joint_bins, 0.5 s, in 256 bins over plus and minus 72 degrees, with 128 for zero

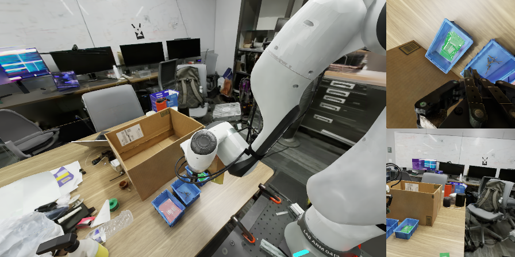R joints -32 5 50 -150 -72 157 47, 441 148 177, 37 -19 -91, -54 76 -37, 3. Camera 99 395 738, 65 -47 -59, -62 -79 -5

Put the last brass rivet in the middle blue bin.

132 171 121 154 146 115 66 0
